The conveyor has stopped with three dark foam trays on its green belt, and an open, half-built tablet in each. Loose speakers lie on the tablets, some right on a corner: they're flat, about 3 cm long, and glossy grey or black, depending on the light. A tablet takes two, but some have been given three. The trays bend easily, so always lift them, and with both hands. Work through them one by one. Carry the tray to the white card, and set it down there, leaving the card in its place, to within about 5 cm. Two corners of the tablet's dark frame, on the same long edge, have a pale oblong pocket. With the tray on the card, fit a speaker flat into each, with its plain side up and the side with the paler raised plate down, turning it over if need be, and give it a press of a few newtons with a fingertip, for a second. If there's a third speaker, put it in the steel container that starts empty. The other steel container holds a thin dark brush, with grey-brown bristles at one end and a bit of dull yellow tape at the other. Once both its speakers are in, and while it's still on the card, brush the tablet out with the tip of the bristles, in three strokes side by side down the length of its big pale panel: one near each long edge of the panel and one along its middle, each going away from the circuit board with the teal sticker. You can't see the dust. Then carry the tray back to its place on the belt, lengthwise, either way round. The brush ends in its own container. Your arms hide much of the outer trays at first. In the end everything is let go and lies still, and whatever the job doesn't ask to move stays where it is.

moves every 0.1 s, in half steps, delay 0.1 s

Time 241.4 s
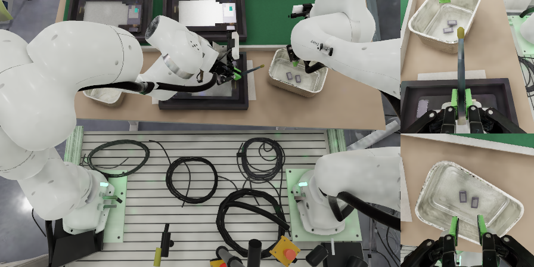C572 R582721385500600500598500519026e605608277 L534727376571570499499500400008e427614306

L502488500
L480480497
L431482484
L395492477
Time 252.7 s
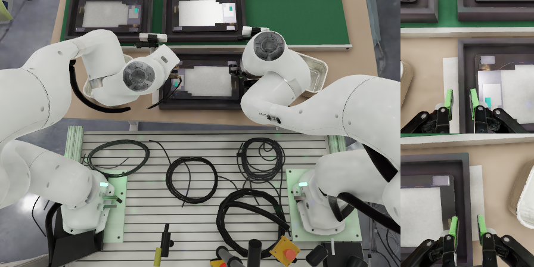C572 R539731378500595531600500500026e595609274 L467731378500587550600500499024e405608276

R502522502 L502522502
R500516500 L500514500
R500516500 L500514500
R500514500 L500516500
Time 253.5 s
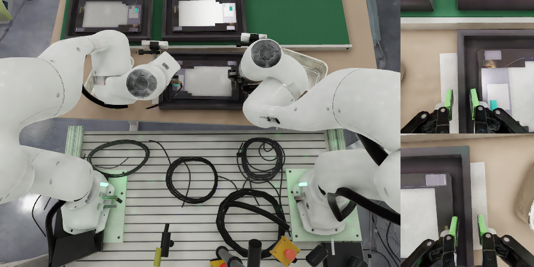C572 R539737378500595531600500500026e592609280 L467738378500587550600500499024e410608282

R500500500
hold
hold
R500500500500502500474 L500500498500500500476
R500500500500502500474 L500500498500500500476
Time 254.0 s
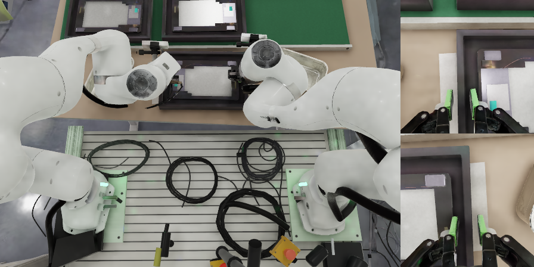C572 R539737378500595531600500500023e592609281 L467738378501587550600500499022e410608283

R500498500500500500477 L500498498500500500478
R500496500500500500486 L498496500500500500487
R500478500500500500489 L500478500500500500488
R500462500500500500489 L500462500500500500488
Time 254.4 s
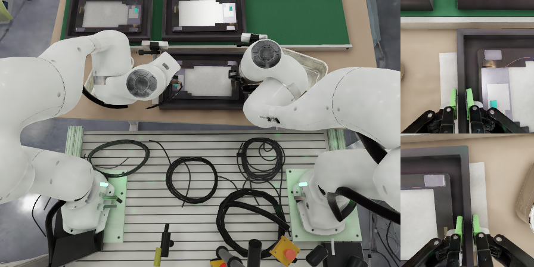C572 R539736378500595531600500500011e593609278 L467737378501587550600500499011e408608280

R502436500500500500489 L502436500500500500488
R502424498 L504424500
R531424520 L531424522
R558432541 L558432543
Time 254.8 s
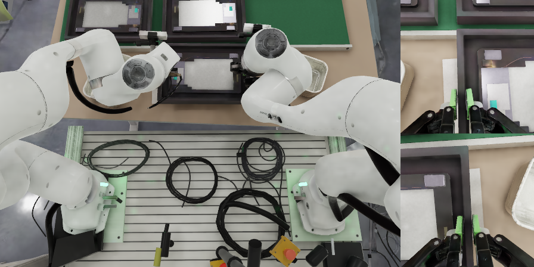C572 R541722379500595532600500500011e597610271 L468722379501586551600499499011e405608276

R591466567 L590464571
R600488577 L602490581
R606502584 L608504586
R604500585 L604500585
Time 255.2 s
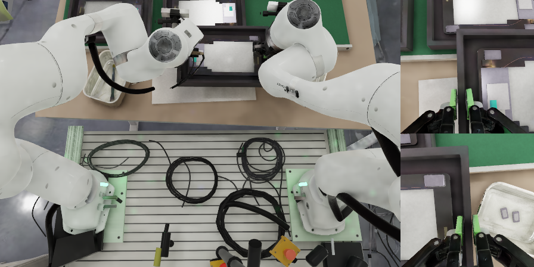C572 R562718394501595531600500499011e599609273 L489718394502587549600499498011e411609291

R602498583 L602496583
R604498581 L604498583
R606500584 L604500585
R606500586 L604498587
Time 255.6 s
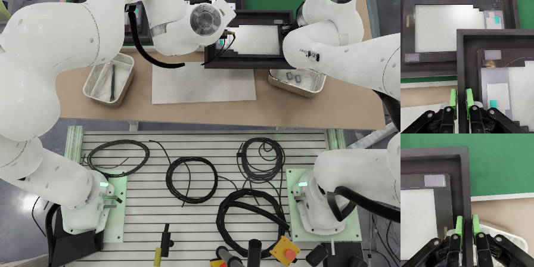C572 R583718411500595531600500499011e601608286 L511718411502587549600499498011e422616314

R606500584 L604498587
R606500584 L604498585
R606500584 L604498585
R604500583 L602496587
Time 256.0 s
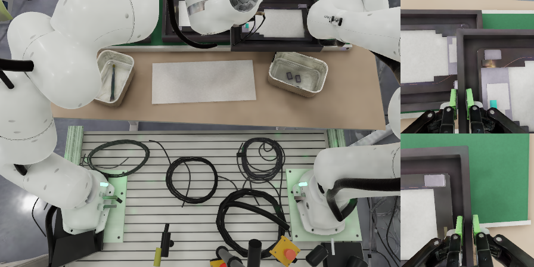C572 R605718428500595531600500500011e605608301 L533718427502587549600499499011e436632331

R600518579 L598514583
R596534575 L590530577
R556528545 L552526549
R531534526 L528532532
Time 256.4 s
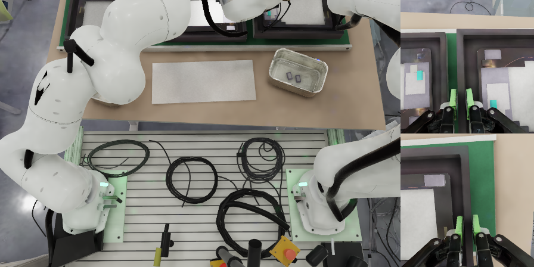C572 R623724442500595531600500500011e609612316 L551724441502587549600499499011e450653340

R519544515 L515542521
R517548513 L513548515
R512534509 L507536510
R500502502 L496502504
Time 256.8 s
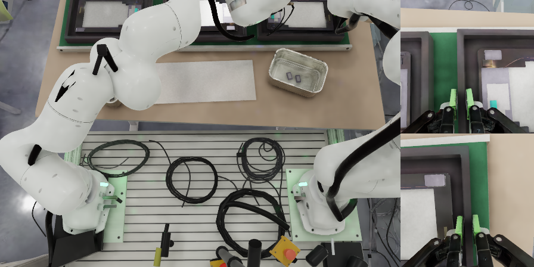C572 R626732444500595531600500500012e610614323 L553732444501587549600499499012e455663342

R500500500 L500500500500500500490
hold
hold
hold
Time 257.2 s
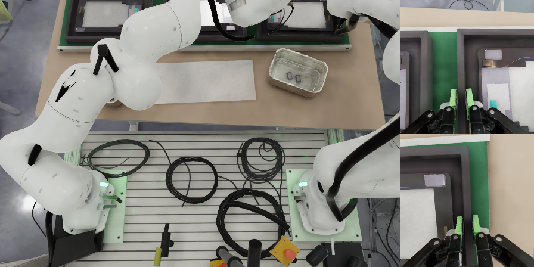C572 R626732443500595531600500500011e610614323 L553732444501587549600499499011e455664342

hold
hold
hold
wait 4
R500494500498500500514 L500496500500500500514
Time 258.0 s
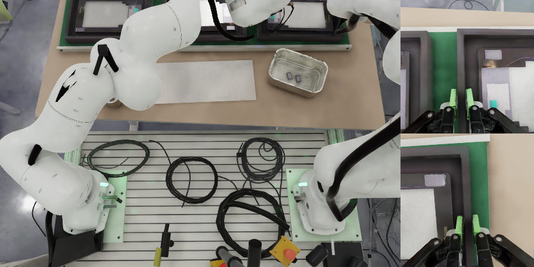C572 R626732444500595531600500500011e610614322 L553732444501587549600499499011e455664342

R500490500498500500513 L500490500500500500512
R500456496498500500513 L500458496500500500512
R499432490498500500505 L498428492500500502505
R497416474 L495412476
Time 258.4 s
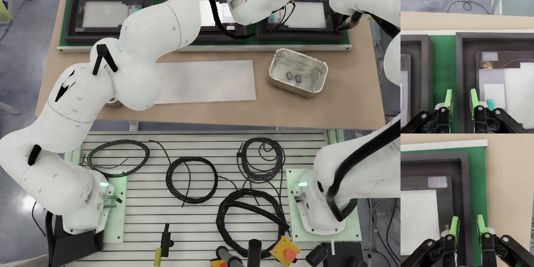C572 R626724444500595532600500500025e610613318 L554724443502587549600499498024e455661341

R498422464 L498420464
R500448468 L498448468
R499468476 L495468480
R499492488 L496492492
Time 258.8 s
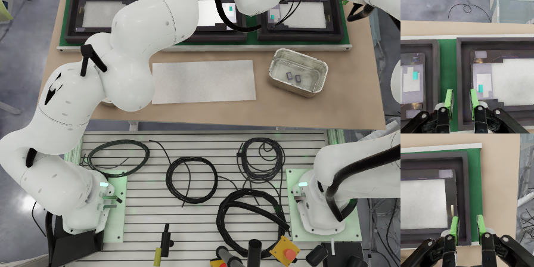C572 R626710438500595531600500500025e608609308 L554711438501587549600500498024e454654338

R500502494 L496500498
R500504496 L496502500
R500504498
hold
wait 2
